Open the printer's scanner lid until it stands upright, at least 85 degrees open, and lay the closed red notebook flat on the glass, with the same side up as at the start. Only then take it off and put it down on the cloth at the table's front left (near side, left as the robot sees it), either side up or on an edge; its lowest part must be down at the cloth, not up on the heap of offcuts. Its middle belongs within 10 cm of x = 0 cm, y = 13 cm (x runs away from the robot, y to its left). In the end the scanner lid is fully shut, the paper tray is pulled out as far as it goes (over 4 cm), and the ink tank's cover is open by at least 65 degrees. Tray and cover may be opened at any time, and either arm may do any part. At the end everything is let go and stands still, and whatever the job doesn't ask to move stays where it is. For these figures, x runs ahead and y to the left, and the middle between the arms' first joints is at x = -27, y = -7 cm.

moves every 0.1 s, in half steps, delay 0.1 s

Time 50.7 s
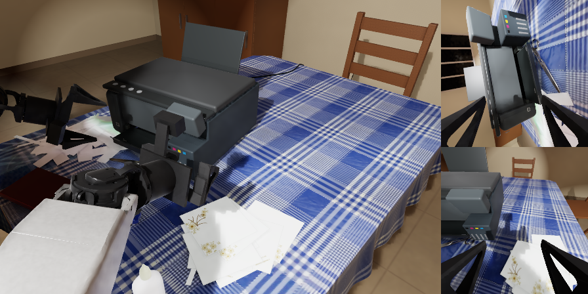C535 R488588362551534579584499446089e453568210 L428592407582544538462590479089e278553409

hold
hold
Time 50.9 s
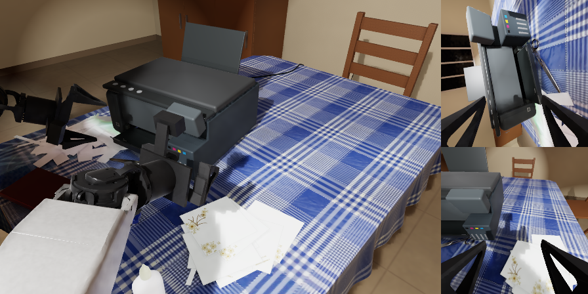C535 R488588362551534579584499446089e453568210 L428592407582544538462590479089e278553409

done
